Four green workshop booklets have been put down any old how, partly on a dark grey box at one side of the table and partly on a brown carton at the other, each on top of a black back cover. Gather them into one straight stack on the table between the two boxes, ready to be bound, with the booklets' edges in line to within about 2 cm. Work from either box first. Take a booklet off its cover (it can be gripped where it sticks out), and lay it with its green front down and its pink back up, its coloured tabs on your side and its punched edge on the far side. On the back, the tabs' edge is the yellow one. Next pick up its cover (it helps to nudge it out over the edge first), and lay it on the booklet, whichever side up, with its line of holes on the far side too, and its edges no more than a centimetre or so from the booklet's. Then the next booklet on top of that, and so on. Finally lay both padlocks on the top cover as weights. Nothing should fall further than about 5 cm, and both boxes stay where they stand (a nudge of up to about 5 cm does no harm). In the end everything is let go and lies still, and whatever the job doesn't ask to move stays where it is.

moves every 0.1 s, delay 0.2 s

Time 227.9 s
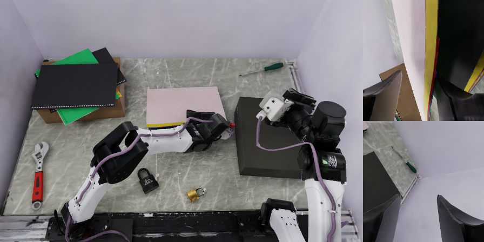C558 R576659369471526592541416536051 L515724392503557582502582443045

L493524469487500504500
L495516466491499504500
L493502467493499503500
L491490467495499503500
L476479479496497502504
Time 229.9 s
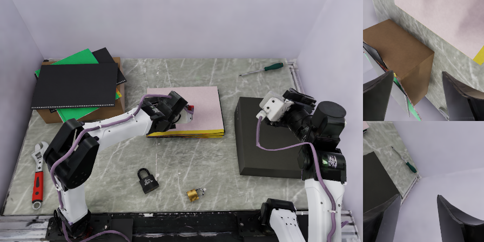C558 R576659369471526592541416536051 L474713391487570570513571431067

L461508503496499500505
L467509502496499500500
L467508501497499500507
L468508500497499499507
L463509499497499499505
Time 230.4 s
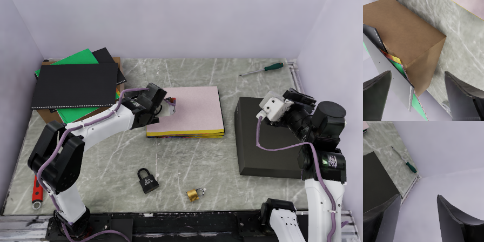C558 R576659369471526592541416536051 L460711395482570569517572432074

L468509499497499499500
L473508498497500499507
L480510496497501499507
L481512495496501500505
L481513494496501500500
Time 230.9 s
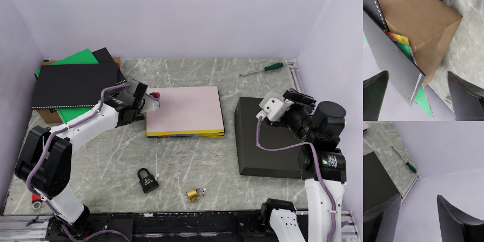C558 R576659369471526592541416536051 L446709396479569569521572434083

L485512495496501500500
L490513495496502499500
L493513495496502499500
L494513495496502499500
L494514494496501499500
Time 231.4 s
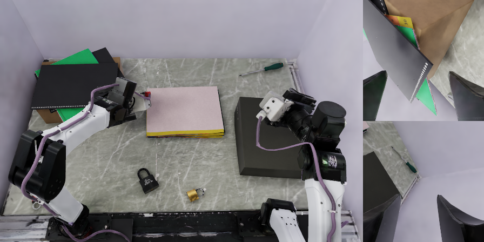C558 R576659369471526592541416536051 L439708396477569569521572434086

L493514494496501499500
L493514494497501499500
L496514494497501499500
L499513495497502498500
L502513496496502498500
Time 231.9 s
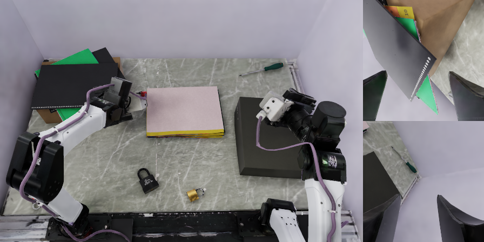C558 R576659369471526592541416536051 L436708395476569568522572435086

L502513495496502498500
L502514495496502499500
L502513495496502499500
L501512495497502499500
L501509497
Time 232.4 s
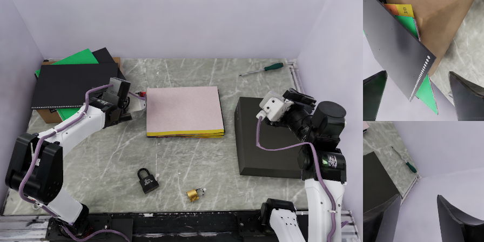C558 R576659369471526592541416536051 L435708395476569568522572434086

L500505499
hold
hold
hold
hold
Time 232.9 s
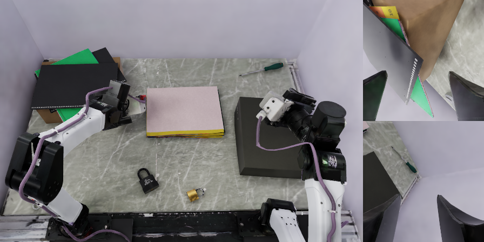C558 R576659369471526592541416536051 L436712394478571567522570432086

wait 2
L499503501
L498506502
L498513503
L497521504
L499527504
L500532504
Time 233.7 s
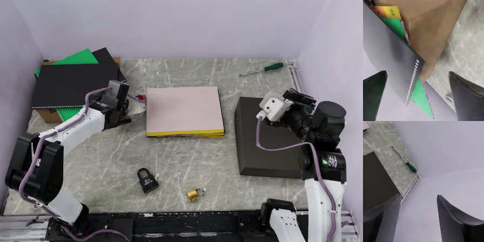C558 R576659369471526592541416536051 L435712394478570568522571433086

L503529502
L505523501
L511517498
L516516494496500500500
L522516489495500500500
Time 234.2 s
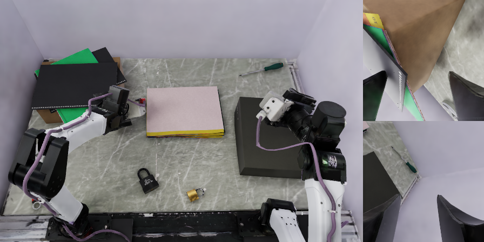C558 R576659369471526592541416536051 L434718396478569569522573435086

L525515487495500500500
L522511487494500500500
L516507488494499500500
L510496491494499500500
L507486493494499500500
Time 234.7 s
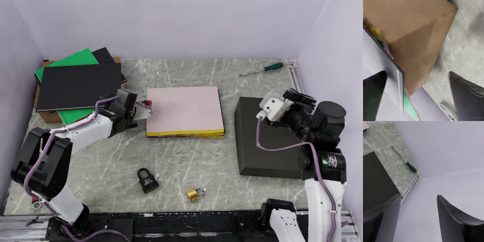C558 R576659369471526592541416536051 L440718394479568570521574436086

L505477494496499501500
L505469495
L505473493503499502500
L505479492507499503500
L505489490514498505493
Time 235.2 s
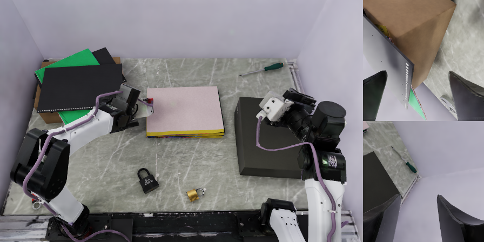C558 R576659369471526592541416536051 L441713393478570568521571433086

L504498489519497507493
L504502490523497509489
L506496496527497509493
L507488500530497507490
L507484502531497506494
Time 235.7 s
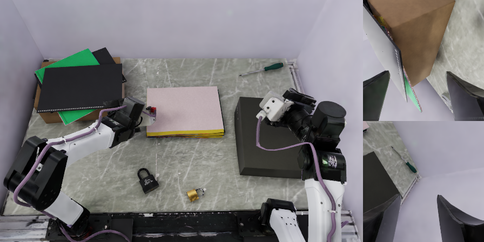C558 R576659369471526592541416536051 L443714388475559577514581443076

L508483502529497505490
L508486501527497505493
L508488501524496504490
L508489499523496504494
L509488499522496503490
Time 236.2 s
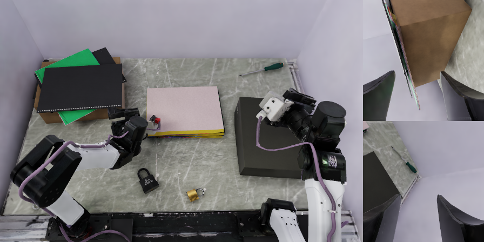C558 R576659369471526592541416536051 L445714387472535589507594466063

L509488499521496503494
L508489499519496502490
L507490499517496501494
L506491497514497500495
L505493497511498500500
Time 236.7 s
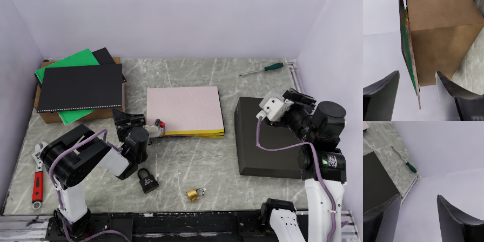C558 R576659369471526592541416536051 L448714387469513594500599486051

L504494497508498499500
L503496498505499499500
L504499498
L504501498
L504503498
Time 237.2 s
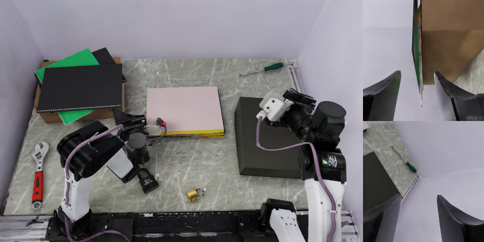C558 R576659369471526592541416536051 L449711387467501594500600499047

L504504499
L503504500
L502502501
hold
L501499501
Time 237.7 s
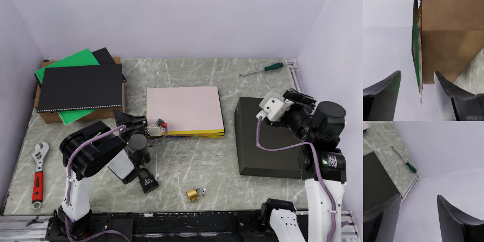C558 R576659369471526592541416536051 L450712386467500594499600499047

L501499501
L501499501
L501499501
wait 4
L501498503500499500500
L502497506
L501496514500497500500
L500496520499497501500
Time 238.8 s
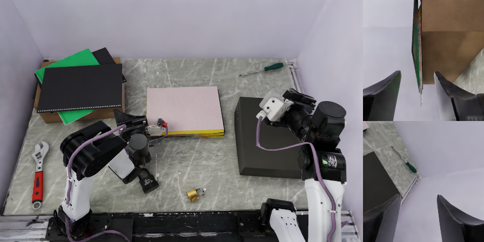C558 R576659369471526592541416536051 L450711387467500594500600500047

L497499527498497502500
L492502531497498503500
L492505528496500504500
L495506524496502504500
L499506516496504503460
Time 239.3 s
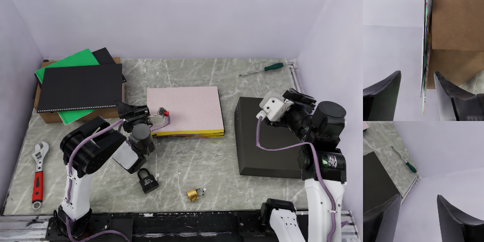C558 R576659369471526592541416536051 L451708394463498593503600504047

L501506511496504503460
L501506507497503503465
L500505506497502502494
L499504505
L498503504
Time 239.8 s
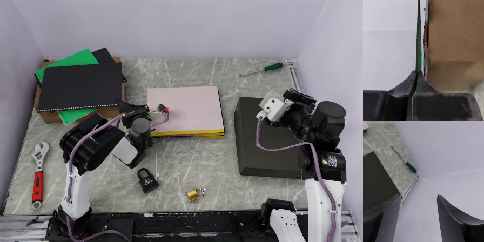C558 R576659369471526592541416536051 L450709399465499594501600501002

L497500504
L497497503
L496488502
L496479500500500500498
L495470499500499500498
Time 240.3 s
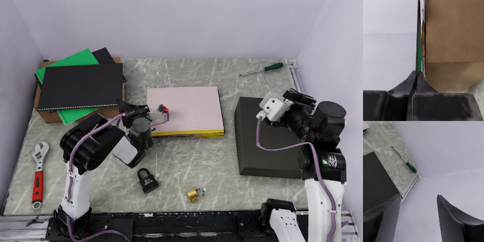C558 R576659369471526592541416536051 L451710399465501594499600499002

L494463497
L494467497
L494473498501498499498
L495484499
L495491499
